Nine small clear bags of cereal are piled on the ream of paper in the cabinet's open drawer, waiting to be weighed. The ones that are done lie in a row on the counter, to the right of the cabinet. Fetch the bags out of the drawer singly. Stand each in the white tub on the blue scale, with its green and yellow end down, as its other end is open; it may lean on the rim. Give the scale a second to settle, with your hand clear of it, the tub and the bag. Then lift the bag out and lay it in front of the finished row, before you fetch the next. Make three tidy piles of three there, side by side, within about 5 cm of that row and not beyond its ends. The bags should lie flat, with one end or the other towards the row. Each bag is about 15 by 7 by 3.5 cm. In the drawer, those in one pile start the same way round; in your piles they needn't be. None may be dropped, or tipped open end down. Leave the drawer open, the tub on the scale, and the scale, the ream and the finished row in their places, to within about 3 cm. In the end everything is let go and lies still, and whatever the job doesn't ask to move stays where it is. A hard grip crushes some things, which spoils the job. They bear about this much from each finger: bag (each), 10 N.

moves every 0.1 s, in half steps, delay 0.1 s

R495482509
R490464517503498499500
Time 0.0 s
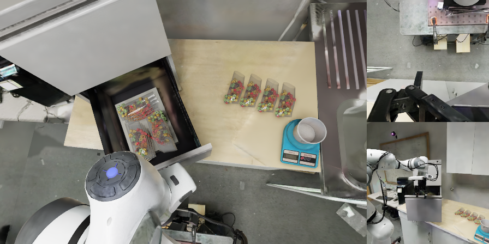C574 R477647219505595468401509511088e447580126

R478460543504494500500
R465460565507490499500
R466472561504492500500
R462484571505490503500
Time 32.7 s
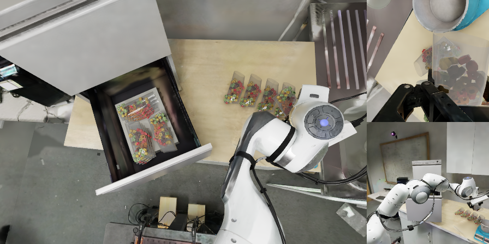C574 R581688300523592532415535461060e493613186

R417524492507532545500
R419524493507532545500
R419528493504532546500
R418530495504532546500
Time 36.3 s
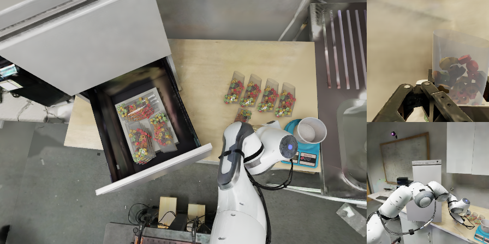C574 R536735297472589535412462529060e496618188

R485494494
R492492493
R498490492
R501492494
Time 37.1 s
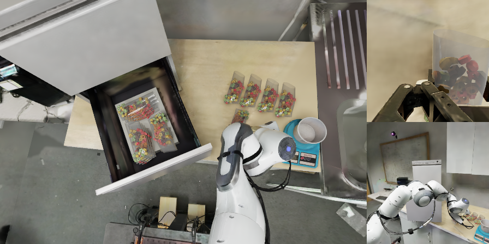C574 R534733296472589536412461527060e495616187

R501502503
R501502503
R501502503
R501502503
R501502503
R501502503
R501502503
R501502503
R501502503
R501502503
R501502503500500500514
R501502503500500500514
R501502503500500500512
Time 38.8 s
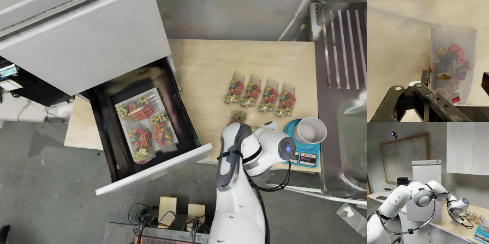C574 R534734296471589536412461527074e495616187

hold
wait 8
R508478498
R515456494
R517424494495498497500
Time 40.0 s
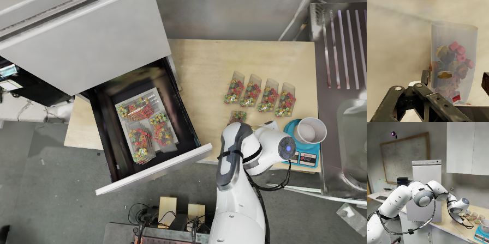C574 R535733298472589537412461527074e495616187

R513398489491496495500
R501368487484494491507
R488352489480492486507
R468342491475488484506
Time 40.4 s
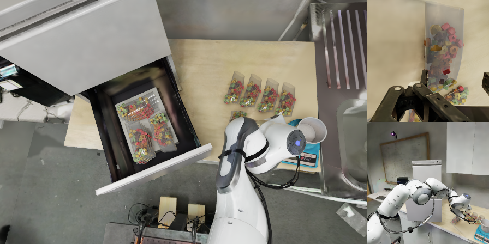C574 R536717300473590534410464524082e492612186

R454342492472486480500
R446346490471486479500
R443352486471486479500
R439358482472486480500
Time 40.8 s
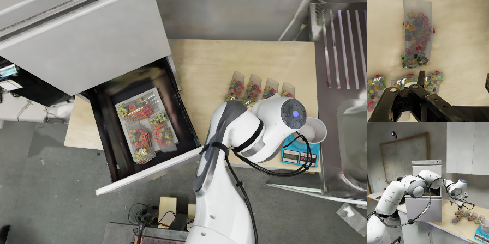C574 R527693302479595522405475519082e483605186

R438364479472484480500
R434374474473484483500
R430382474473484483500
R424398471473482483500
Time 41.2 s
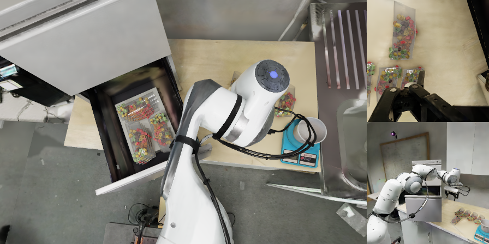C574 R514673302485598510402484510082e475601187

R421410469474482481500
R422432467478484483500
R423450466479486484500
R436464464482488487500
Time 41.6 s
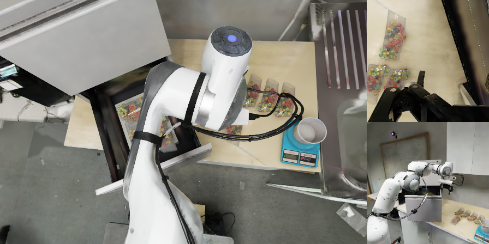C574 R500661301491600499400491500082e469599188

R437476462482488487500
R434482458482488487500
R436486459483490486500
R431492456483490486500
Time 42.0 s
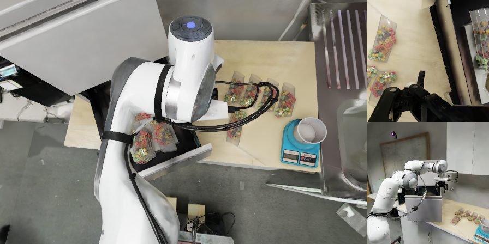C574 R487659298495599491401494491082e464598188

R429498451483490486500
R434502449485490487500
R435506445485490487500
R432508441485488487500
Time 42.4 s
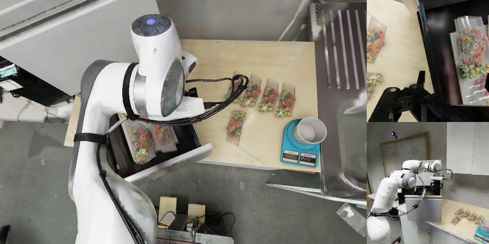C574 R474660296499599485401496484082e460596188

R438508442486490488500
R437512441486490488500
R436514439486490488500
R444514441486490488500
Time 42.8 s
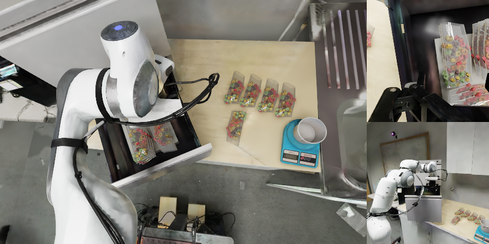C574 R462662292502598480403497476082e456595187

R441518442486490488500
R439520441486490488500
R446518442487490486500
R446524442489490487500
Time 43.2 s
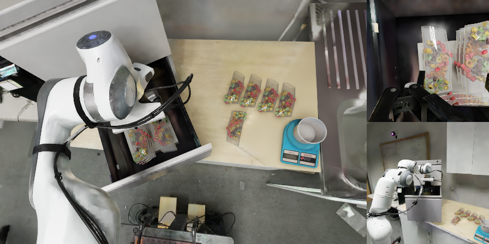C574 R449666287505597475405497469082e452594186

R449526444489492487500
R457526446491492488500
R476518457492496489500
R491520463495498488500
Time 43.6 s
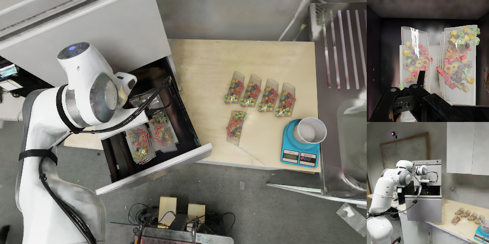C574 R439671282508595470407496463082e449593186

R501522470497500489500
R506524473499500490500
R506524478500500491500
R506522481500500491500
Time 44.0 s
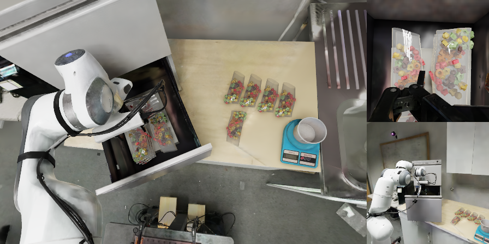C574 R437675280509594468408496462082e449593186

R505518482500500491500
R506516485500500491500
R506514485502502492500
R505516487502502492500
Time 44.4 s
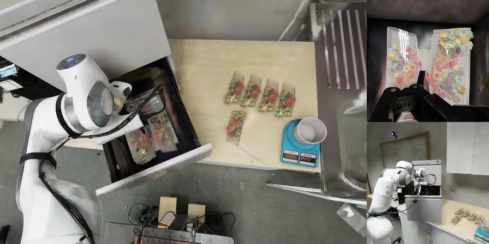C574 R435678279510594467408496461082e448593186

R507512488502502492500
R510508487502502492500
R510502490502502492500
R512500491503502490500
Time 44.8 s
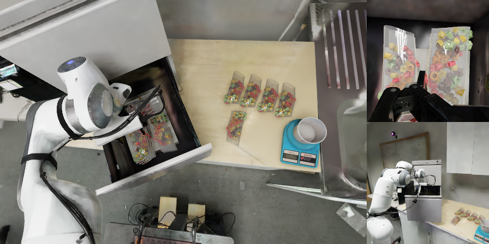C574 R435680279510594467408496461082e448593186

R514498492503502490500
R515498490502502492500
R512498491501502494500
R509496492
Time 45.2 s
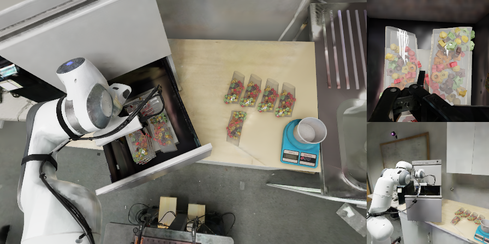C574 R436680278512594467408498461082e448593185

R507496492
R505496496
R504498497
hold
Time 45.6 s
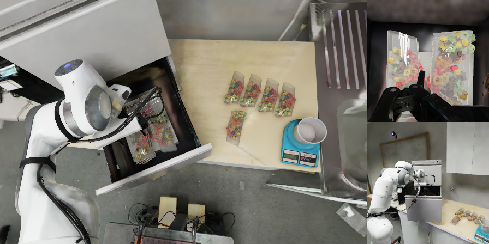C574 R436679277513594468408500462082e448592184

hold
hold
hold
hold
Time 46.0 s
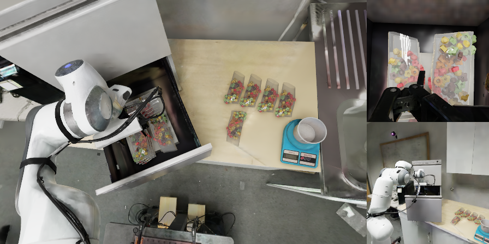C574 R437679277513594468408500462082e448592184

R496502503
R496502503
R496502503
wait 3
R497512501500502500500
R497522501500504500500
R496530500500506500500
R496536500500508500500
R498540499500508500500
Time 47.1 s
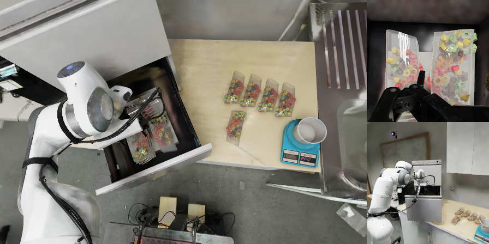C574 R436682278513594468407500463082e448593185

R498544499500506500500
R501542498
R501542498
R503536499
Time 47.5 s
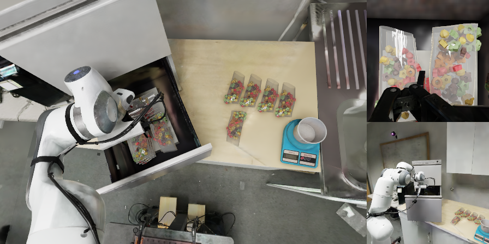C574 R435689278512594468407500464082e448593186

R505532498
R505526498
R505522498
R504516500
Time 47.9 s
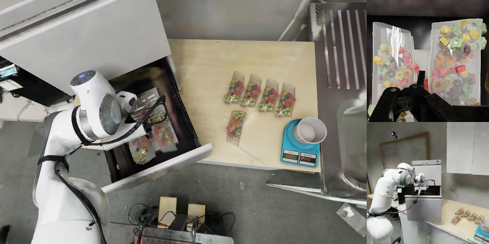C574 R435693277511594468407499464082e449594187

R506512501
R506508501
R506504501
R506502501499504497479
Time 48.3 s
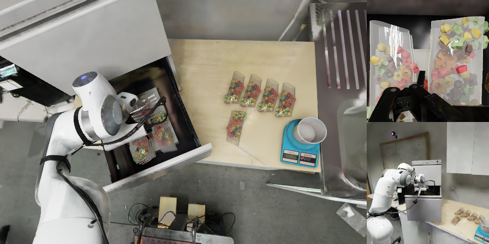C574 R435694277511594468407499464082e449594187

R506500501499504497479
R506500501499502497482
R504500500501500498492
hold
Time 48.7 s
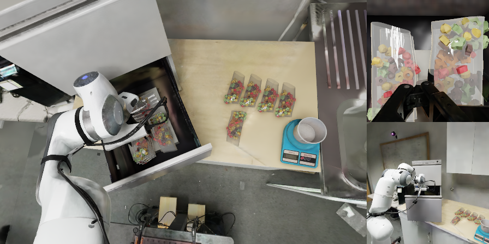C574 R436694277511594468406499465061e449594187

hold
R500488500
R500476500
R500454500
R500432500
R500396496
R499370493
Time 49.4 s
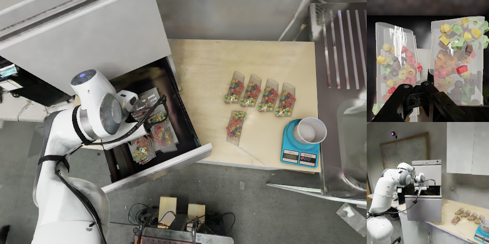C574 R436689278512594469406501465061e448593186

R498394492
R493430492
R492466491495498504500
R492488489493498505500
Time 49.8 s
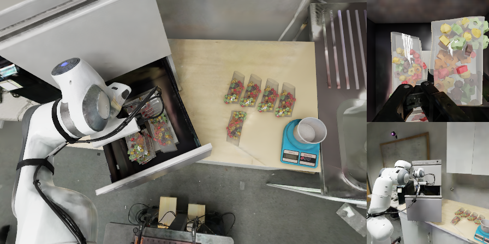C574 R437676279514594470406503466061e448592183

R493494492493498505500
R492494493494498506500
R492494498494498506500
R494494499
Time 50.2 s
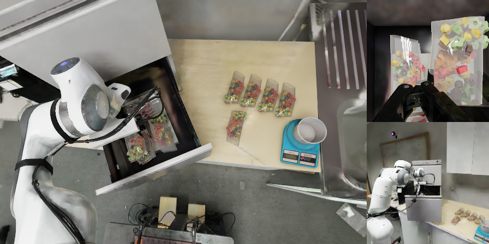C574 R436676277513594468406501466061e448592183

R495496502
hold
hold
hold
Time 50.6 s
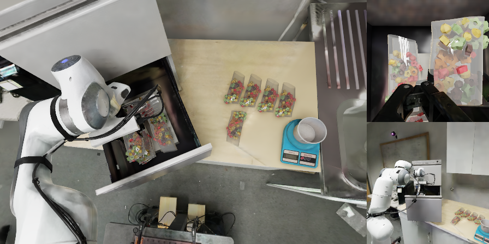C574 R436676278512594467406499465061e448592184

hold
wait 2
R511464504503502495500
R519430511505506491500
R545406526512512484500
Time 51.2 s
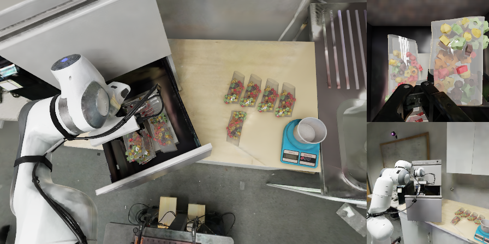C574 R436673278512594467406500466061e448592184

R568398538516518475500
R585412541518522469500
R588430540519524467500
R577448534517522470500
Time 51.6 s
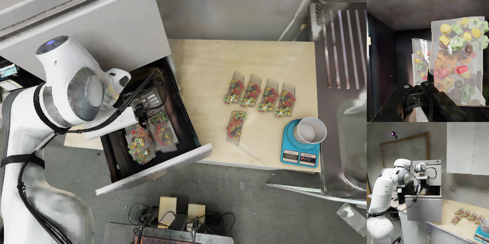C574 R447659283519594473404512474061e448592184

R578458533517522470500
R581460532517524470500
R577464530516522472500
R579464531516524472500
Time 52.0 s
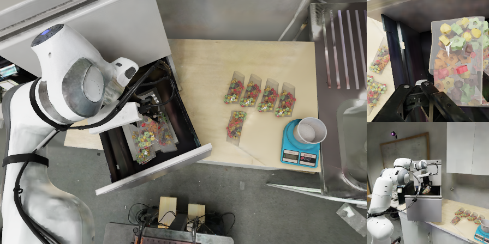C574 R458652287528593478404525484061e448593185

R584466531516524472500
R580468529515522474500
R583470528516522475500
R585468528517522473500
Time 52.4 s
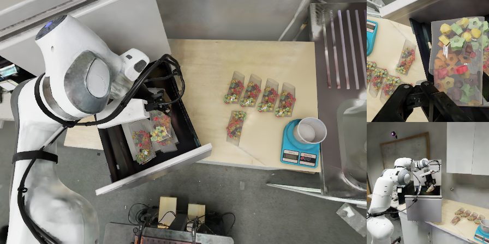C574 R470647290536591481407536496061e449593186

R583470528518522476500
R586474530519522474500
R589476534521522475500
R586480535521520475500
